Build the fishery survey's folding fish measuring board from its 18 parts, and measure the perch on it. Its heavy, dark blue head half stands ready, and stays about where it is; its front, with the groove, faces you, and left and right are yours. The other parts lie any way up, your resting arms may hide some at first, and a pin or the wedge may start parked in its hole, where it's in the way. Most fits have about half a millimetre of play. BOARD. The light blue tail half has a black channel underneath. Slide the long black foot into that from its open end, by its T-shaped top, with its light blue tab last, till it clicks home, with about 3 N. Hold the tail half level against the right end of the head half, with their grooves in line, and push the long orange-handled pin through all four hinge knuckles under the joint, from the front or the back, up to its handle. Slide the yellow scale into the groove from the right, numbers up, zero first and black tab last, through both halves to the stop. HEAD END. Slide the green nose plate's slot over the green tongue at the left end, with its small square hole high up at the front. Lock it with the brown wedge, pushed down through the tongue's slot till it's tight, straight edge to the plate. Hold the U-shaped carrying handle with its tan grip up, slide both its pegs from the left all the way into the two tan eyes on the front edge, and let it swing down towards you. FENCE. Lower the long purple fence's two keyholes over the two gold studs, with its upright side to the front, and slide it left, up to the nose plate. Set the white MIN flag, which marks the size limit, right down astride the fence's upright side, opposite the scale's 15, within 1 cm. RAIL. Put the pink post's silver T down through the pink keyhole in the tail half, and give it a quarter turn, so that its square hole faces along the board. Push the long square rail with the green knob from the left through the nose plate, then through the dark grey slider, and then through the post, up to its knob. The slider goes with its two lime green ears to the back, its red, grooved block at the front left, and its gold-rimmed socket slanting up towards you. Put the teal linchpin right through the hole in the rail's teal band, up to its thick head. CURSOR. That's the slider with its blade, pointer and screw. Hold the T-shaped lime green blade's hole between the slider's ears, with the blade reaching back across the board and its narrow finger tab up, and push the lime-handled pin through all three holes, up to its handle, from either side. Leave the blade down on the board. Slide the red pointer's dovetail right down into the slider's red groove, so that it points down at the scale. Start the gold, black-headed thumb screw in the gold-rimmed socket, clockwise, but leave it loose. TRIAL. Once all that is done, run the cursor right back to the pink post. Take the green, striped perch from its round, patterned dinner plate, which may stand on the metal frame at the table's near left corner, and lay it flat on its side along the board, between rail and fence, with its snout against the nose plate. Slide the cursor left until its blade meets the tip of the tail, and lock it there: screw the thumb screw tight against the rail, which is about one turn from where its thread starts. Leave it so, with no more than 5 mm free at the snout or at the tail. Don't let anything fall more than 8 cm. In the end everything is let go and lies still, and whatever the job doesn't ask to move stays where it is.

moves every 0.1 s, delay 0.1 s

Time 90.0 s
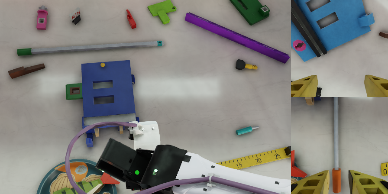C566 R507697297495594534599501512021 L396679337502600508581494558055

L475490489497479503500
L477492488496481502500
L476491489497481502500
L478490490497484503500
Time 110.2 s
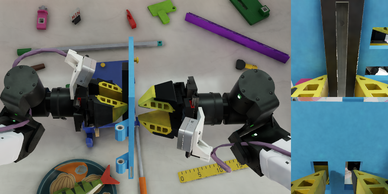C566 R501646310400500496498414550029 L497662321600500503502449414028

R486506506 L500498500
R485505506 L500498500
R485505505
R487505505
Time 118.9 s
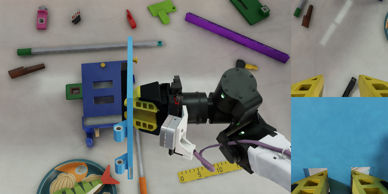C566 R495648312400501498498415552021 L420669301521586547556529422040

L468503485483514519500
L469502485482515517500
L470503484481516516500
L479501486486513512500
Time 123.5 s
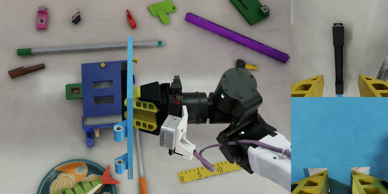C566 R495648312400501498498415552021 L398696291500600498515498401040

L500505503
L500503503
L500501502
hold
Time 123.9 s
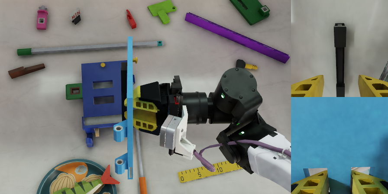C566 R495648312400501498498415552021 L397698292500600500516500401040

hold
hold
hold
hold
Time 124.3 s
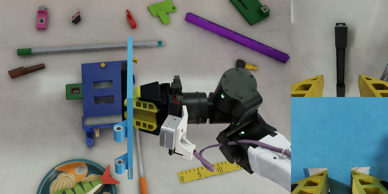C566 R495648312400501498498415552021 L397698292500600500516500401040

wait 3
L502507500
L503513500499500500500
L503518501
L501520503
L500514505
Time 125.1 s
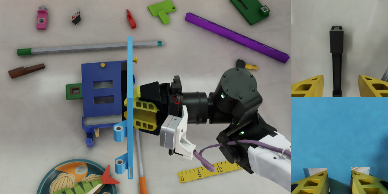C566 R495648312400501498498415552021 L398702291501600498517498402040

L498512505
L498511506
L498512504
L499510503
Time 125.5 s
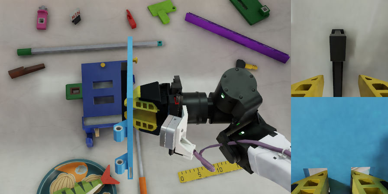C566 R495648312400501498498415552021 L398706291500600498518498402040

L499509504
L498509504
L499510503
L499510503
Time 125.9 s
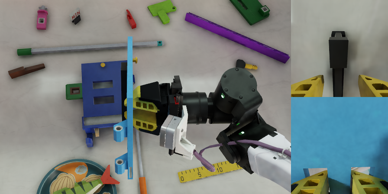C566 R495648312400501498498415552021 L398709291500600499518499402040

L499506503
L499504503
L499502503
L500502502
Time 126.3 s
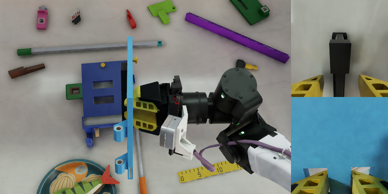C566 R495648312400501498498415552021 L398710291500600499518499402040

L500502501
hold
hold
L500501500500501501460
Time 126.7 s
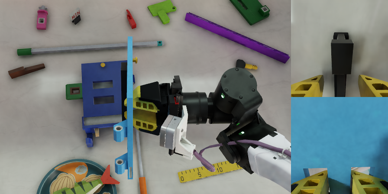C566 R495648312400501498498415552021 L398711292500600499517499402040

L500500500500501501460
L499500500500500501483
L499500499500500501493
L499500499500500501493
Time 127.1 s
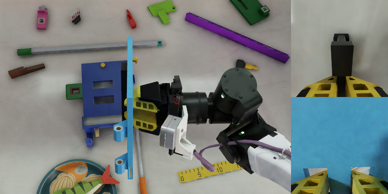C566 R495648312400501498498415552021 L398711292500600499517499401008

L499500499500500500493
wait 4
R502501508493502501490 L499492499
R504501516485504502490 L500484499
R504502521479505503490 L500472499
R503505525475505504490 L500460499
R501506526473504504490 L501461502503493497493
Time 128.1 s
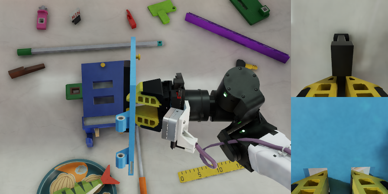C566 R496648314400499500500422563021 L398708292500600499517499401008

R501504526473504505490 L504468500504486493493
R501500526473504506490 L511475497504480488493
R502499526474504506490 L516476499505477485493
R501500526474504506490 L522471505506477484493
